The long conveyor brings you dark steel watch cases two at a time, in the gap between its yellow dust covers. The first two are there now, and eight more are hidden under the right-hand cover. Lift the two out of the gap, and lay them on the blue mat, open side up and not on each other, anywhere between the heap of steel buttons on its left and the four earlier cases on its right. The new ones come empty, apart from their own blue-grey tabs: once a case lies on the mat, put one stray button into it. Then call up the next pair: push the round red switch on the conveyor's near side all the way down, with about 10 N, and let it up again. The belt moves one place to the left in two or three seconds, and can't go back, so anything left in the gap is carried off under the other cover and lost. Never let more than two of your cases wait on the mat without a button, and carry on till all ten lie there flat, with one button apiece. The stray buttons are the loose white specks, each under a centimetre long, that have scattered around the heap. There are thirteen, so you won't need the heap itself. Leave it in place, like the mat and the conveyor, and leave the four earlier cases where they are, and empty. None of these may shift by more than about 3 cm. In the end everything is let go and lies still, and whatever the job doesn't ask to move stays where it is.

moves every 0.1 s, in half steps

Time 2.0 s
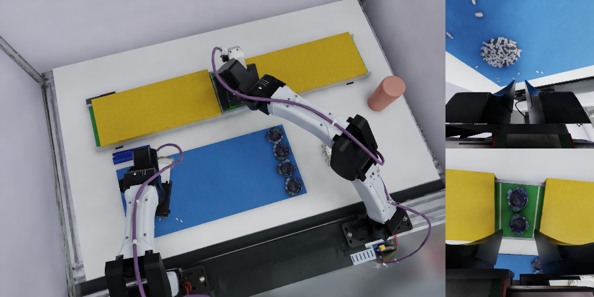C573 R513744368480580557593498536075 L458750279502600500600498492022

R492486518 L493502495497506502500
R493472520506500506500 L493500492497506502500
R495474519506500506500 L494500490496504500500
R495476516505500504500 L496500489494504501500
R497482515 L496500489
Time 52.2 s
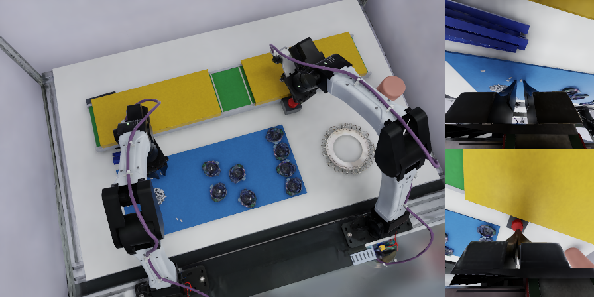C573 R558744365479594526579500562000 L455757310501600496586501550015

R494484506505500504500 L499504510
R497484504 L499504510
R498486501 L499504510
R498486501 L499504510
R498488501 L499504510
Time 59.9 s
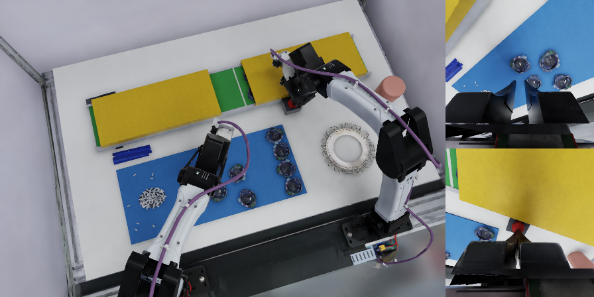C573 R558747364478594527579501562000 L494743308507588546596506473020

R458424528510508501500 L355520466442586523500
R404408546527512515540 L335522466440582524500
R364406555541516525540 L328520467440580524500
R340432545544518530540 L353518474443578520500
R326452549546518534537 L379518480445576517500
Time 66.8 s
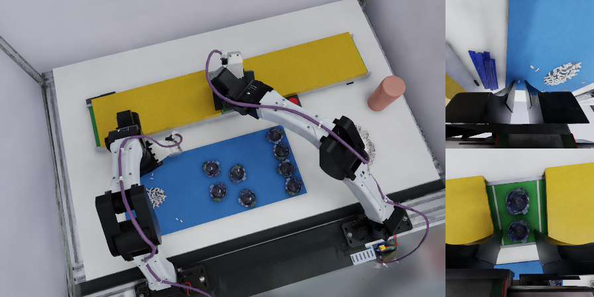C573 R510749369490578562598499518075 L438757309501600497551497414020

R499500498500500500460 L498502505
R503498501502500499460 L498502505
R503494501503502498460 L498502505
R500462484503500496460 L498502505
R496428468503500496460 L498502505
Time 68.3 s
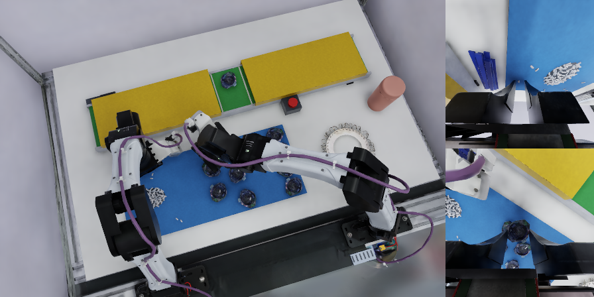C573 R495743318454581535563502578050 L438757309501600497551497414020

R447444347511418517490 L498502505
R445446343510416517490 L498502505
R442446370512426521490 L498502505
R443444406514438524490 L498502505
R448462431515460526490 L498502505
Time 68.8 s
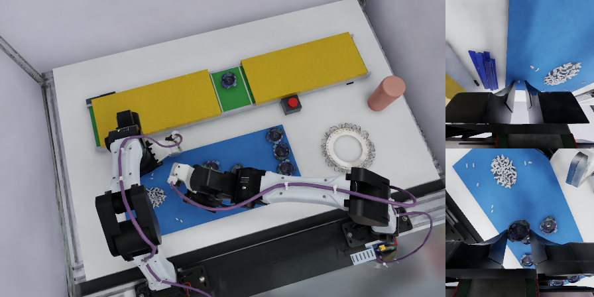C573 R487743290441580511523504597050 L438757309501600497551497414020

R449482437515478526490 L500502504
R466518450511488519490 L498502505
R479548462510492513490 L498502505
R490556490507498508490 L498502505
R496552514506502506490 L498502505
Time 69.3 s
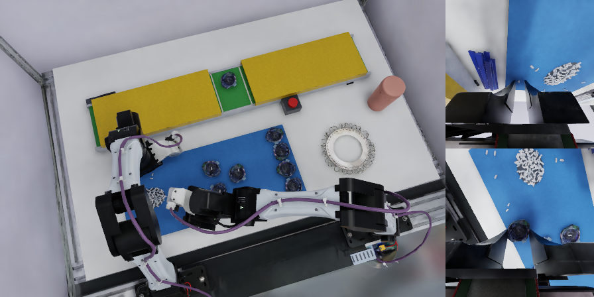C573 R485753279439579506512503599050 L438757309501600497551497414020

R490522524508504510490 L498502505
R483498523508504514490 L498502505
R488496523506504510490 L498502505
R497506523506504506490 L498502505
R497504523506504506490 L498502505
R497504523506504506490 L498502505
R496504521506504506490 L498502505
R496504521506504506490 L498502505
R497504523506504506490 L498502505
R497504523506504506490 L498502505
R497504523506504506490 L498502505
R497504523506504506490 L498502505
R499500510506504506490 L498502505
R500496500506504506490 L498502505
R500494500506504506516 L498502505
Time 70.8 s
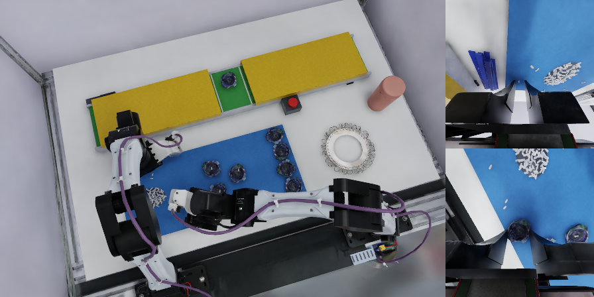C573 R486756279440580506513502599050 L438757309501600497551497414020

R500492504506506506516 L498502505
R501474506505504504515 L498502505
R501456513507506505500 L498502505
R511424519504504500500 L498502505
R519394522503502496500 L498502505
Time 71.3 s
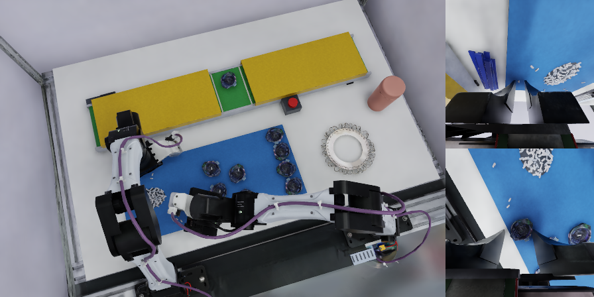C573 R487755277442581506512502599065 L438757309501600497551497414020

R515352567506512503500 L498504505502500499479
R504316614511522517500 L498506505502500499479
R495336631516536528505 L502504499499500498488
R493372627517546531505 L507502484492498498500
R508422630518552524500 L510486474486498496500
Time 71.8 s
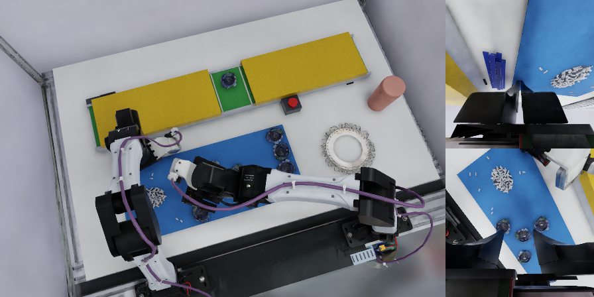C573 R487736295440578518529499596070 L437757313499600503550503413002

R516448644516558521500 L509470475486498496500
R528454670516566521500 L523438462486496496499
R539458698517572518500 L536408453485496494499
R552468697517574514500 L561402462498486492499
R557478686516572507500 L584404474510476490499
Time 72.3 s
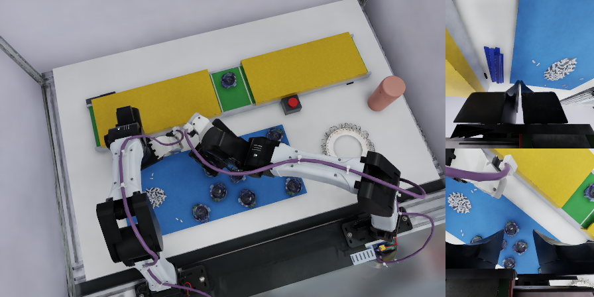C573 R495735323449575543561496579070 L441749312500600504550503414002

R552482679516572507500 L583428472520450482499
R549480679516572507500 L573456459521426477499
R552476679517572506500 L573482434519410473499
R555472682517574506500 L582488425520402475499
R550470664517570506500 L600486417525400475499
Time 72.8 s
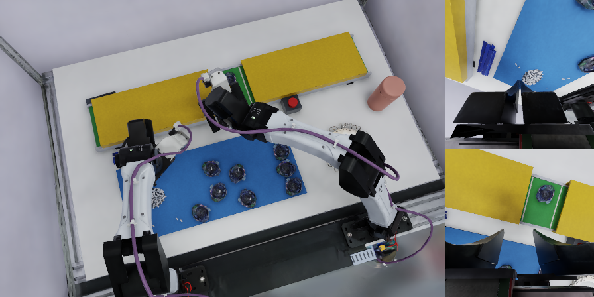C573 R502737355470572563588495548070 L454743304504598521579510439002

R548470647517568506500 L617482419529400475499
R530470616517554509500 L613482428532402475499
R513468593516542512500 L600486437532404475499
R500466591519528517500 L572494449528410476499
R494462600522518522500 L550502449524416477499
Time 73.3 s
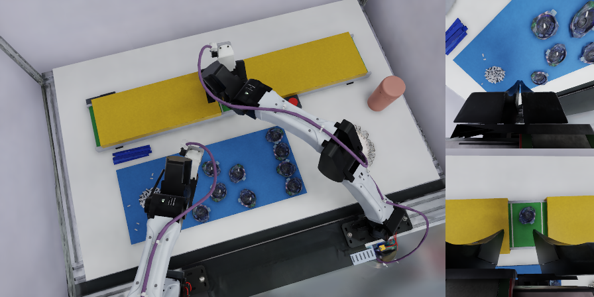C573 R503737375482567572597499525070 L476741290504590543598505481002

R513488585515514510500 L538508461515436485499
R529512569510512501500 L536510471509454491499
R524506544508508498500 L538516481504470495499
R513490527509504500500 L534524483503478496499
R503476519510502501500 L523534471496484500499
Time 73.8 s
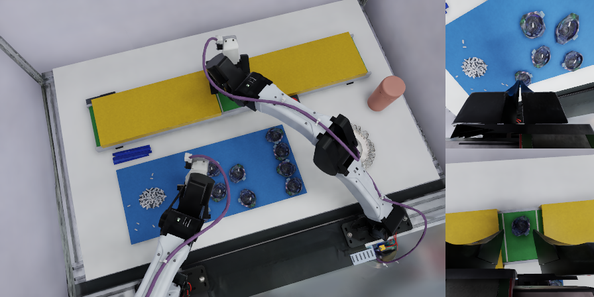C573 R506742382486567573598499520070 L485744286503587549600499496002

R503474517510502501500 L514542463492488502499
R503474517510502501500 L502530471491488505499
R503474519510502501500 L494518481494488506499
R503474517510502501500 L489504492498486505499
R504476516510504501500 L485504494497488506499
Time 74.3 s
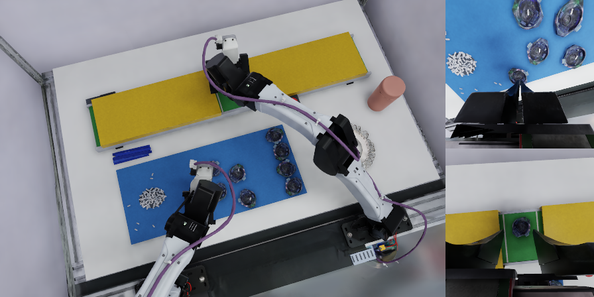C573 R505742383485566574598499520070 L488748282503588547600498497002

R505478513507504501500 L487504493497490506499
R506480510505504502500 L486504492497490506499
R506484506 L488504491496492505499
R503484505 L490504490496494505499
R501486502 L492504490495496503499
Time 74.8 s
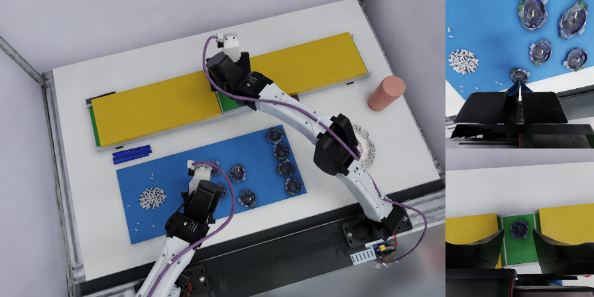C573 R506741384487564576598498518070 L487748282500588547600499501002

R498486501 L493504492495498503499
R497488499 L497502495
R497488499
R499490498
R499490498 L502496503
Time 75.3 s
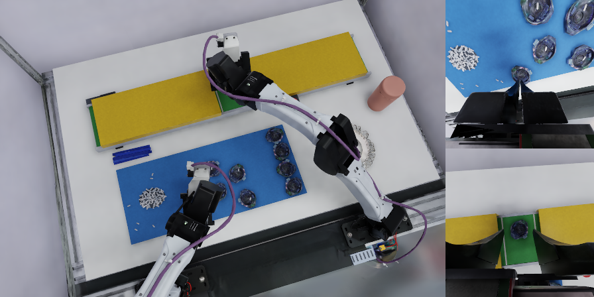C573 R506740385487564576598498518070 L486749281498590545600501502002

R499490498 L503496505
R499490498 L503496505
R499490498 L503496505
R499492498 L503496505
R499496498 L502496503
L502496503
R499506498 L502496503
